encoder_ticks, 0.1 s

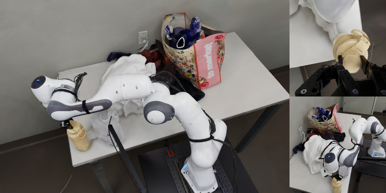R joints 42 42 30 -64 -19 93 -11, 349 609 254, -6 -12 -99, -98 19 3, 41. Camera -337 422 1329, 55 -18 -81, -31 -95 0
2527,2521,2385,1316,1828,3109,1920,41

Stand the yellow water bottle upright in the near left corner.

2518,2506,2382,1292,1817,3124,1913,1
